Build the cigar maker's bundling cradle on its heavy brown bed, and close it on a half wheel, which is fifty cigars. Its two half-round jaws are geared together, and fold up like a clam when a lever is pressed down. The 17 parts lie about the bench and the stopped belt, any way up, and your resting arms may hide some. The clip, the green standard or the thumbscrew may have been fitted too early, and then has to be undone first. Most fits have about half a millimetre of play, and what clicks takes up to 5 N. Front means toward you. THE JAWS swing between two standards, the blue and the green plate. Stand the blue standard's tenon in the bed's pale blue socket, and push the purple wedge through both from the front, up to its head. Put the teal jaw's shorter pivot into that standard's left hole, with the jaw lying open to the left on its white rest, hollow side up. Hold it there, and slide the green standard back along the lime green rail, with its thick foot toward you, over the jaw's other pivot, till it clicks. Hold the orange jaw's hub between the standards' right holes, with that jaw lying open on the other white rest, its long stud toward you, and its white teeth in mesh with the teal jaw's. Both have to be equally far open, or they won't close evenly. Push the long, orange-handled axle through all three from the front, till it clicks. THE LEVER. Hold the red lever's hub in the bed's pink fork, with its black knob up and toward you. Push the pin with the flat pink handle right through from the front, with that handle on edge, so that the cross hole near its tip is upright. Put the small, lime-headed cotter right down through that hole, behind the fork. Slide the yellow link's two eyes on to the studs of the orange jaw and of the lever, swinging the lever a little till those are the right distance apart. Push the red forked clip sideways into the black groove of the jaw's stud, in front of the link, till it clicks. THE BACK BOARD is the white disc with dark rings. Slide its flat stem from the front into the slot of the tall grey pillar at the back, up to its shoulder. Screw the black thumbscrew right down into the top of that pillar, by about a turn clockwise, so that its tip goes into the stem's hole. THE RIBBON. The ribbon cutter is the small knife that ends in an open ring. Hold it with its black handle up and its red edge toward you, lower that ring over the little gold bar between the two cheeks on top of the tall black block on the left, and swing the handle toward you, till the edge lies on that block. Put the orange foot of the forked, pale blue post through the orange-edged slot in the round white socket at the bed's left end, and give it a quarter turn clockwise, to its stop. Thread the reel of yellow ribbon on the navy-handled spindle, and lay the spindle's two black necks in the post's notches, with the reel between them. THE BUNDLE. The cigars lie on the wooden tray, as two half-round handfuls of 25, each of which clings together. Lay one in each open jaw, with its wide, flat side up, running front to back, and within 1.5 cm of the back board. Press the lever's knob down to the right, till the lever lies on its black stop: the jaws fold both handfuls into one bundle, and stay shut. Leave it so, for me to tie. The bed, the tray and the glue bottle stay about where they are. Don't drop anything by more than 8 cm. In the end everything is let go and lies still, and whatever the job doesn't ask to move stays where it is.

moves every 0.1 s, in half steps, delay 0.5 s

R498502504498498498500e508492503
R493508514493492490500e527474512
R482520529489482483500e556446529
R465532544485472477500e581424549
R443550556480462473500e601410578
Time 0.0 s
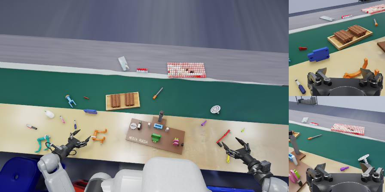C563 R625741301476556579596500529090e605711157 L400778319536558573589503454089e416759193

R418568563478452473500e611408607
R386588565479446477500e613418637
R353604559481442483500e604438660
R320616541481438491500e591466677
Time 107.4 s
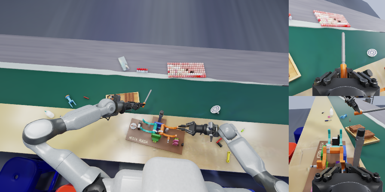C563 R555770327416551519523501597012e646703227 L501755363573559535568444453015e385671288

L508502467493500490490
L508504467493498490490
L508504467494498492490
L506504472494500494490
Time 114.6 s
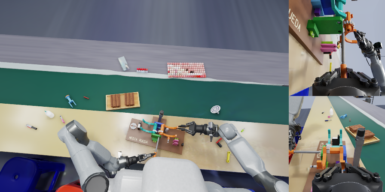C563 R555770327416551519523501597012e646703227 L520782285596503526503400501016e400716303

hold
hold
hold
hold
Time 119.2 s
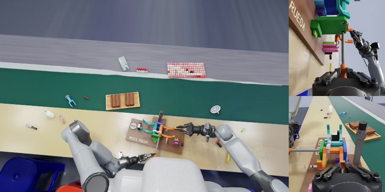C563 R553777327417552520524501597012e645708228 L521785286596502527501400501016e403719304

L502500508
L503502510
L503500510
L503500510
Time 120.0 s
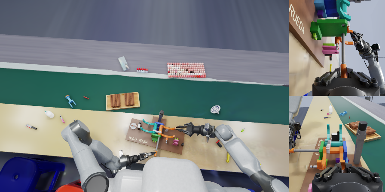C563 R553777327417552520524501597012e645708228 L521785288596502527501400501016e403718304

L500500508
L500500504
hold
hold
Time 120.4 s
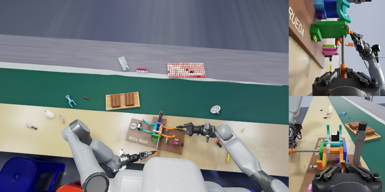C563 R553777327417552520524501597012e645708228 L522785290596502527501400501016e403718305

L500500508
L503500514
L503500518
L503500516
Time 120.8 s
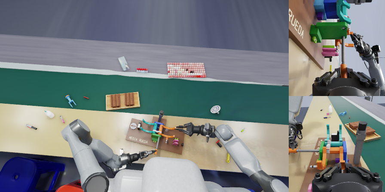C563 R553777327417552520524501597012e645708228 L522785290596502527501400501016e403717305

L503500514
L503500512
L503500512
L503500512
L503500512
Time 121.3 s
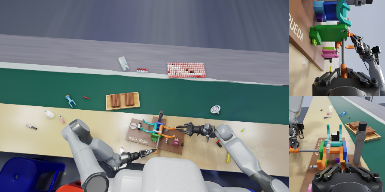C563 R553777327417552520524501597012e645708228 L522785293596502527501400501016e403717305

L503500510
L503500510
L502498508
L502498508
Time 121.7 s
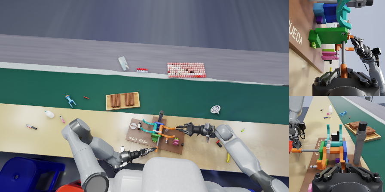C563 R553777327417552520524501597012e645708228 L523785295596502527501400501016e404716306

L502500508
L503500510
L503500512
L503500512
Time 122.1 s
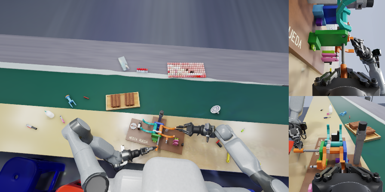C563 R553777327417552520524501597012e645708228 L523785296596502527501400501016e404716306

L500498506
L500498502
hold
hold
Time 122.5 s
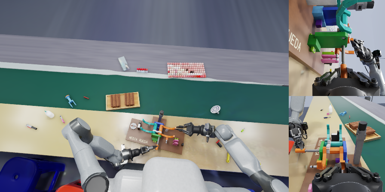C563 R553777327417552520524501597012e645708228 L524785298596502527501400501016e404715306

R500500500498500500516
R500500500498500500516
R500500500500500500514
R502500502500502500505
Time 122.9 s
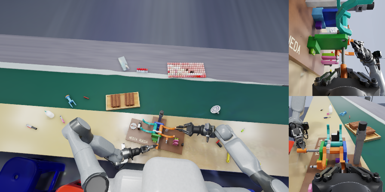C563 R553777327417552520524501597012e645708228 L524785299596502527502400501016e405715307

hold
hold
hold
hold
hold
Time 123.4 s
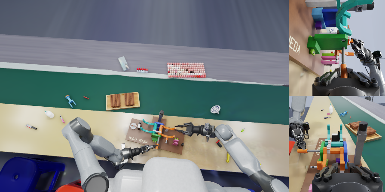C563 R553777327417552520524501597026e645708228 L524785299596502527502400501016e405715307

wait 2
R510494497 L503500510
R520488495 L505500520
R518492497 L505500520
R518494497 L505500520
R518490497 L505500520
R520492497 L505500520
R518492499 L505500518
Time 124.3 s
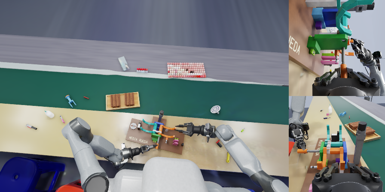C563 R554776327417552520525502597026e645707228 L524785300596502527502400502016e405715307

R516494497 L505500518
R516492497 L505500518
R516494497 L503500516
R510498499 L503500516e492500495
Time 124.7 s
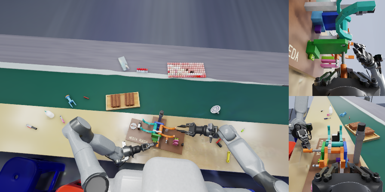C563 R557774326417552520524502597026e646703227 L525785303596502527501400502016e405714307

R506500502 L505500516e492500495
L503500514
L503500510
L503500510
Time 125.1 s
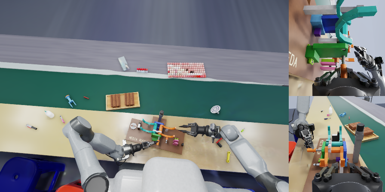C563 R559773325417552520525502597026e646700226 L526785306596502527501400501016e406714308

L503500512
L503500514
L503500512
L503500514
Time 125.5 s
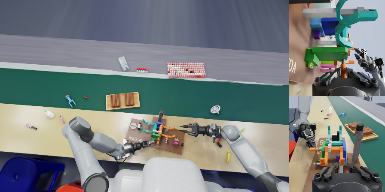C563 R560772325417552520525502597026e646699226 L526785308596502527502400501016e405714307

L503500516
L503500514
L503500514
L503500514
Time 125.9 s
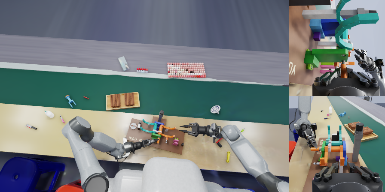C563 R560772325417552520525502597026e646699226 L527785309596502526501400502016e405713308

L503500516
L503500510
L503500510
L503500510
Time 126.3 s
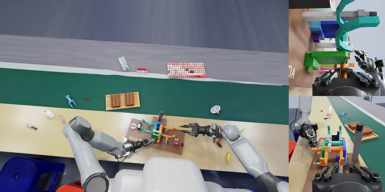C563 R560772325417552520525502597026e646699226 L527785311596502527501400502016e405713308

L503500510e494502494
L503500510e494502494
L501500510
L501500510
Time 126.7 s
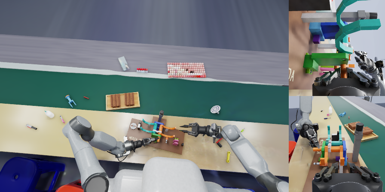C563 R560772325417552520525502597026e646699226 L527785312596502526501400502016e406713308

L503500510
L503500510
L501500510
L501500510
L503500510
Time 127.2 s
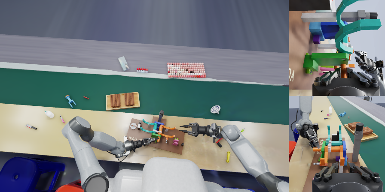C563 R560772325417552520525502597026e646699226 L527785312597502526501400502016e405714307

L503500510
L501500510
L500500506502498502514
L500500502502498502508
L500500502500500500506
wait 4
L496502500500500502500e498494500
L484502499502502506500e492478500
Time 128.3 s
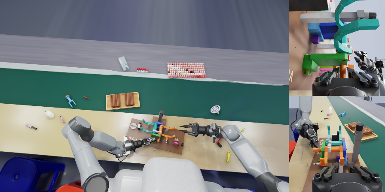C563 R560772325417552520525502597026e646699226 L528785312596502526501400501023e405713307

L464500498503506512500e482456499
L444498497505508518500e474434496
L430494496505506520500e467418490
L417492493505506524500e463408482
L407488492504506526500e458400471
L403478490503502524500e455396457
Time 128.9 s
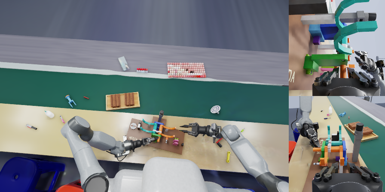C563 R560772325417552520525502597026e646699226 L525785312597504525504400500023e404710307

L405474484501498522500e455402445
L412470477499496520500e454408433
L424464473499496516500e453418425
L438462468499494512500e457432419
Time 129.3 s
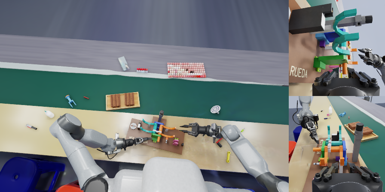C563 R560772325417552520525502597026e646699226 L511784311596518521519402496023e397694304

L454462465496494506500e459446418
L472462464496494502500e463462420
L486464467498494500500e467472426
L498466466e474482435
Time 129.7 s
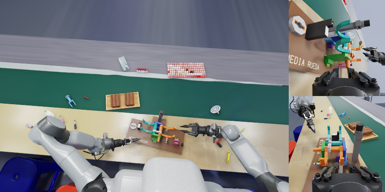C563 R560772325417552520525502597026e646699226 L492779308592532522534406495023e388675293

L504470472498496498500e479490447
L507478480e486494461
L505486486498498496500e491500479
L502494494e496502492
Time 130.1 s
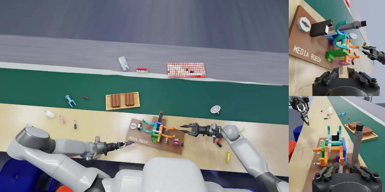C563 R560772325417552520525502597026e646699226 L483772301590537524539408498023e380665277

hold
hold
hold
hold
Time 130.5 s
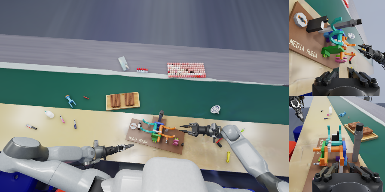C563 R560772325417552520525502597026e646699226 L484767296589536526538407500023e376663268

L489514509500500506500e500498498
L452552537501498520500e498500492
L395598577502494538500e493502484
L331628615503488556500e491504479
L268636643502482568500e490504475
L215618656501474576500e488508471
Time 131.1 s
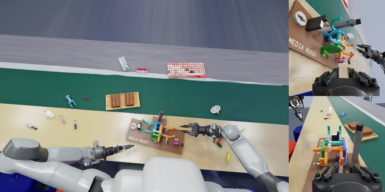C563 R560772325417552520525502597026e646699226 L483767296589536526538407500023e376663266

L312562602503482546500e493504480
L293536595501480546500e493506482
L213532596494470562500e491512477
L281510582501476546500e493506482
